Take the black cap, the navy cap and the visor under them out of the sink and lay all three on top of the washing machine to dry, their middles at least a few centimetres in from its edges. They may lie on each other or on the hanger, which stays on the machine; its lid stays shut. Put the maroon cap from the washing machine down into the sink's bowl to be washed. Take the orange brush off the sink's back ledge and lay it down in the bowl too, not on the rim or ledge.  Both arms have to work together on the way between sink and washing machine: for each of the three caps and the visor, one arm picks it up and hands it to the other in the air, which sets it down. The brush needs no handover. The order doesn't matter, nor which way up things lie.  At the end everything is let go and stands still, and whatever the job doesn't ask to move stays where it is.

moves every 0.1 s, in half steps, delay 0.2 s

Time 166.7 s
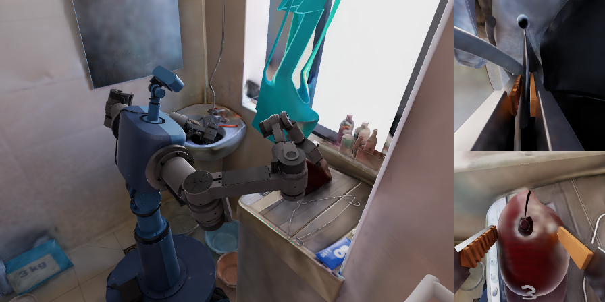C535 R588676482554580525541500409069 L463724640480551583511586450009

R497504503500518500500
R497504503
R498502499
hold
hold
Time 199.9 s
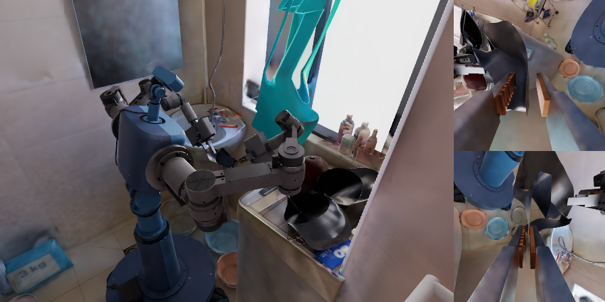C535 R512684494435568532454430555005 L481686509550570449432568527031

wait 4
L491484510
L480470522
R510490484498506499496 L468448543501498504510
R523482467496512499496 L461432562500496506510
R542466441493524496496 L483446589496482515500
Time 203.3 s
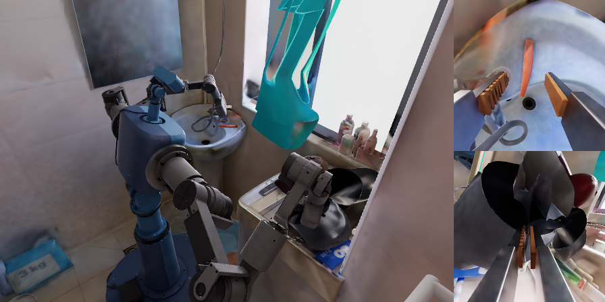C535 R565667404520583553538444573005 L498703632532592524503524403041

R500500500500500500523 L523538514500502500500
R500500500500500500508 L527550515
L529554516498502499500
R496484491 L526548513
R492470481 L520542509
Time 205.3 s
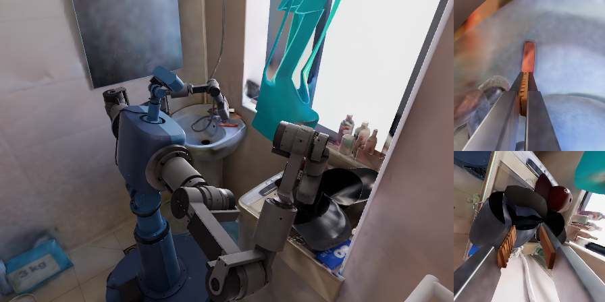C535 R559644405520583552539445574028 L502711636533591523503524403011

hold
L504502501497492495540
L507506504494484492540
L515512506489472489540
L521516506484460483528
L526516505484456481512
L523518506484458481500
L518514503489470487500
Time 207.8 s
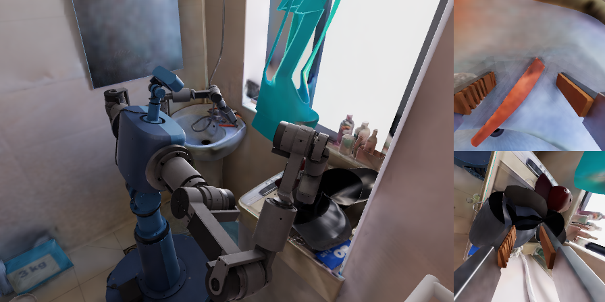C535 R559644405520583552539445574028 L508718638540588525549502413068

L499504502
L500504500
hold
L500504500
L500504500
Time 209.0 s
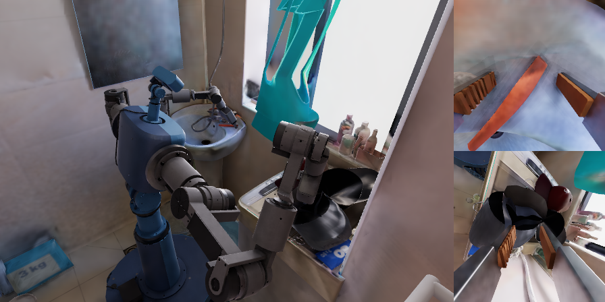C535 R559644405520583552539445574028 L508719638540588525549502413068

hold
hold
hold
L502500501500502500460
L502500501499502502460
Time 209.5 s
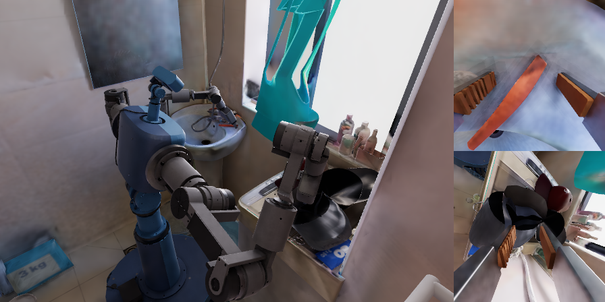C535 R559644405520583552539445574028 L508718638540588525549502413068

L502500501499500502460
L502500499500500500468
L500500500500500500483
L499500502500500500483
L499500502500502500483
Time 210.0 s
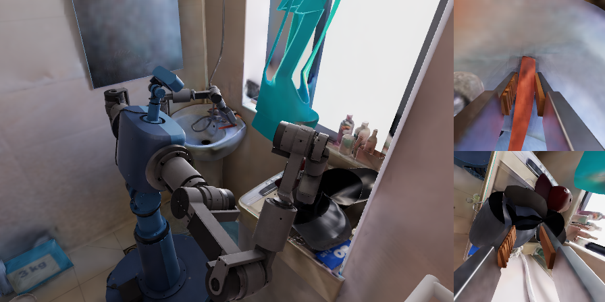C535 R559644405520583552539445574028 L508718638540588525549502413018

hold
L501496498
L500492500
L493480496
L489470489
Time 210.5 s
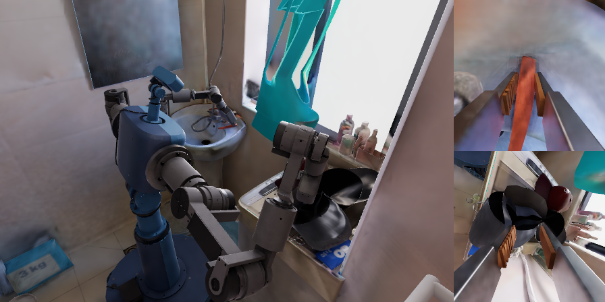C535 R559644405520583552539445574028 L508718638540588524548502412018

L486466490
L484466490
L491480496
L498496501
L499500502
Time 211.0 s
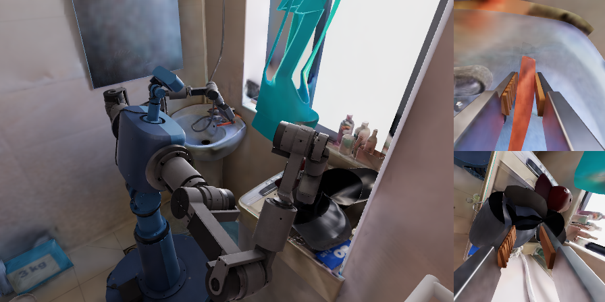C535 R559644405520583552539445574028 L506711635540588524548502412018

hold
hold
hold
R509500519513498497533 L486502484501510504490
R520502541524494496533 L473502468502520507490
R535504569541492494509 L447502451504534509490
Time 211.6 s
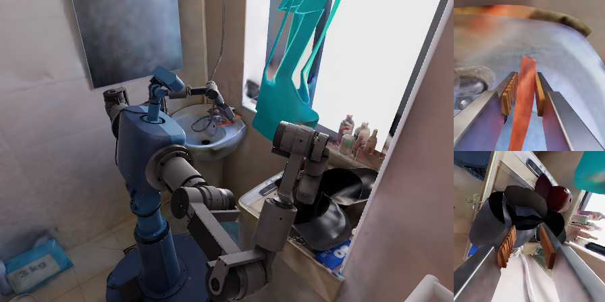C535 R561643408521579558537439570056 L504711633540589523543504410018

R549506596556490492500 L424504435505548514490
R553506605564494492500 L403508443501552511490
R554504609566498493500 L392510455498554506490
R553504613563506490500 L386520478494552498490
R552506615560512491500 L384528494491548496490
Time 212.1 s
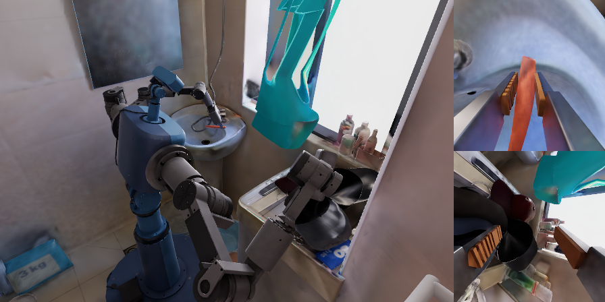C535 R573643436522535591524408529061 L481713618539592505496507400018

R550508617553522493500 L395546514489540493490
R539504610546526500500 L407564525490536491490
R521510570526516503500 L447540519493516494490
R523520578511526511500 L476546519497502497490
R529518609507540512500 L483570526499508498490
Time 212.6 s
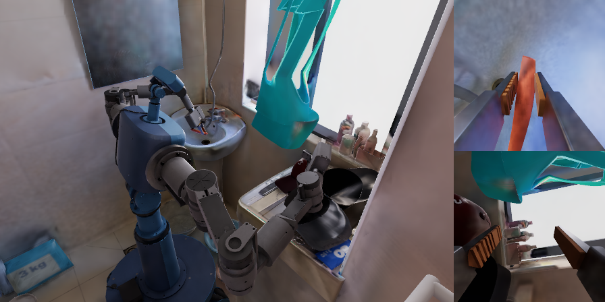C535 R582643460537497593519402489061 L459724622543589487467502406018

R511516598497538512500 L487582527
R488524561483524510500 L499546512
R479542563471528523500 L501546513
R454550550461540523500 L501556519
R415554533454542517500 L500556515
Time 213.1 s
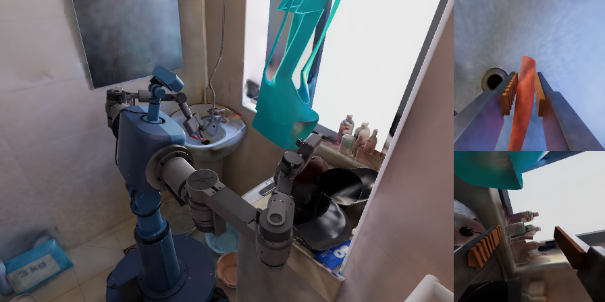C535 R587650480566512574527404491061 L458739627544589485463502407018

R396554504457540507500 L500542506
R381554487460534502500 L500534500
R382558475466528497500 L500518500
R386562470470526494500 L500504500
R407576469477520494500 L500500500500500500515
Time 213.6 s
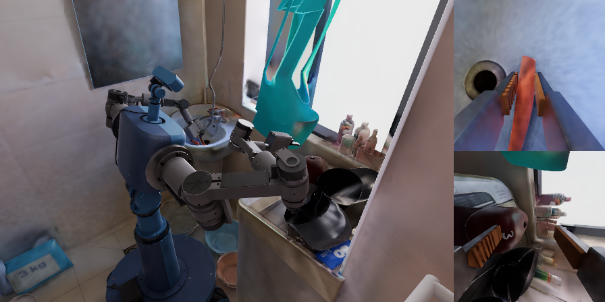C535 R561665479585538536535408515061 L458750628543589484463501407018

R427586470481514495500 L500500500500500500515
R467582477490508499500 L491480504500500500507
R493574486 L481462508
R507564487 L468430510
R507556489 L456406509502504501500
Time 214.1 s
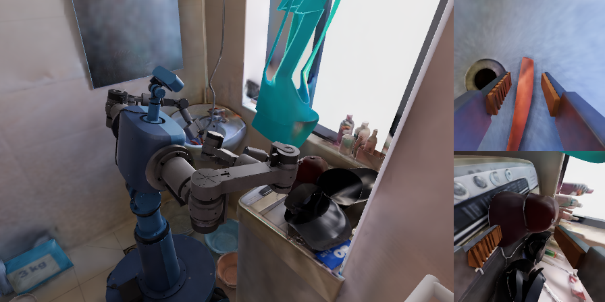C535 R547685472590539521535409522061 L456746629543589484463502407033

R503530495 L461392492512520501500
R501510498 L471388470520532503500
L479392453527540507500
L486394445531544508500
L491400440533546507500
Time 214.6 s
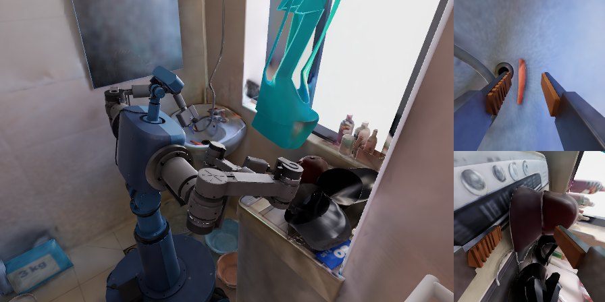C535 R548692471590540520535409522061 L447718624537592487444511418033

L494406438534546505500
L496430453526534503500
L496452468518522501500
L498478483510512501500
L501494496
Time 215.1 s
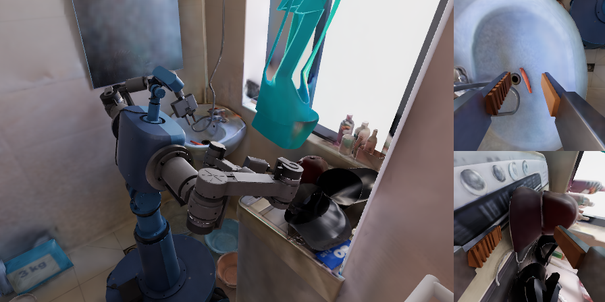C535 R548692471590540520535409522061 L446697609531595500419526448033

hold
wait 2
R502502501
hold
R500504500
R500506500498500499500
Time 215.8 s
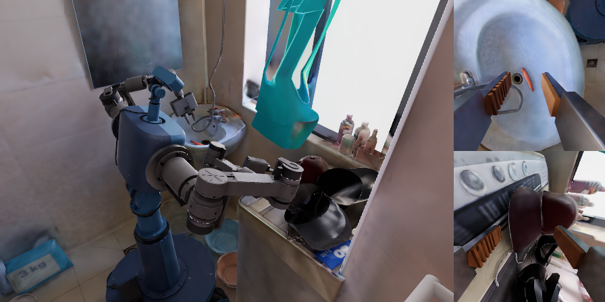C535 R548692471590540520535409522061 L446696609531595500418527449033

R502506501
R501504502
R501504502
R502506501
R500506500
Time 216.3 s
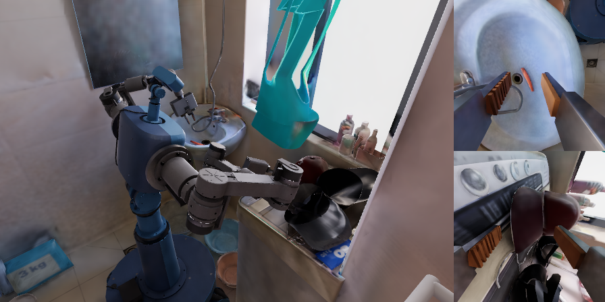C535 R549693471590540520535409523061 L446696609531595500418527449033

R500506500
R500506500
R500506500
R500506500
R500506500
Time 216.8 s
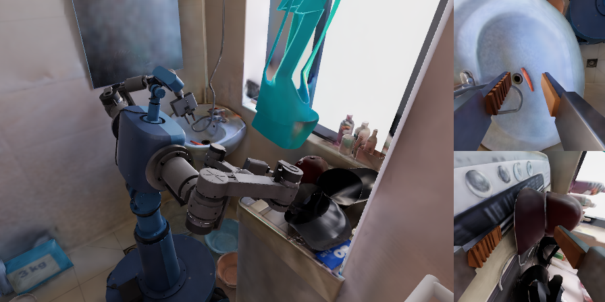C535 R548694471590540520535409523061 L446696609531595500418527449033

R502504501
R502504501
R500500500
R500500500
hold
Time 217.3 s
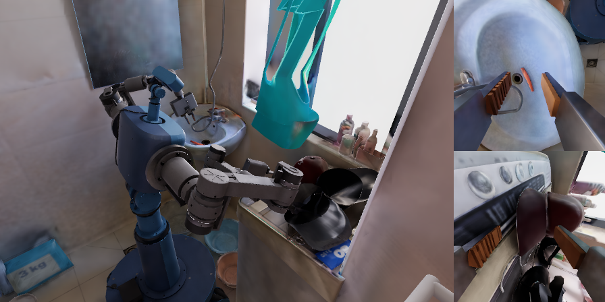C535 R549695471590539520535409523061 L446696609531595500418527449033

hold
R505498503
R509494506
R516496510
R523498514
R524498519
R526496519
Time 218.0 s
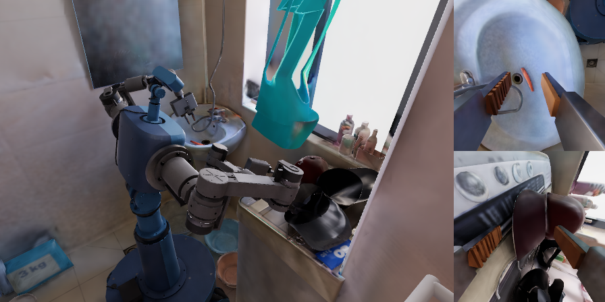C535 R551695473589540520535409523061 L446696609531595500418527449033

R526496517
R525496517
R512484509502500492460
R499474502502500484460
R494470498504500476464
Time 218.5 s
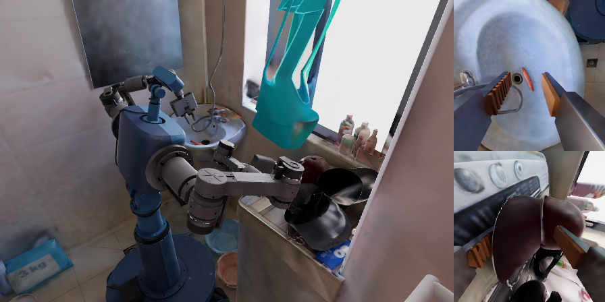C535 R558692478591537520533408522036 L446696609531595500418527449033

R493470496505498472476
R493472496505500472488
R497472497505500472490
R499480498504500478492
R501488496503500482493
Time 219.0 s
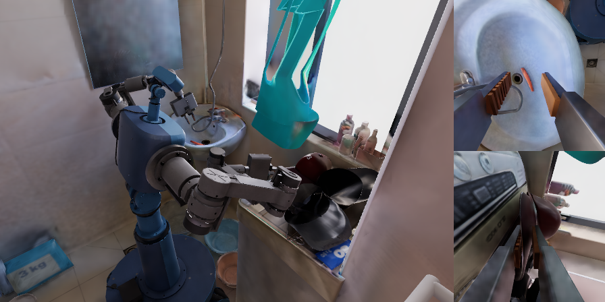C535 R556684477597513522509402519008 L446696609531595500418527449033

R498482499503500488494
R496476501501500498494
R493462504
R490452506
R490458506
